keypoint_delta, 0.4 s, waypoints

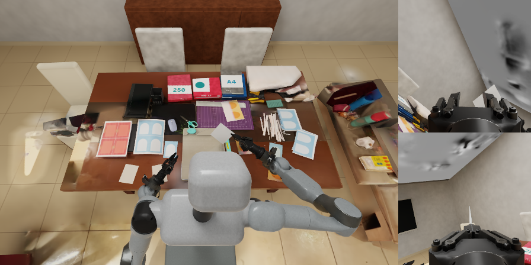R 184 989 546, -83 -17 54, 50 22 84, 2. L -135 1112 472, 60 -42 68, 34 -64 -69, 46. Camera 1398, 0 87 49, 100 0 0

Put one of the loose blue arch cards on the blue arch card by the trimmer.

R439504526492478467479483460 L532506524486469474512462477
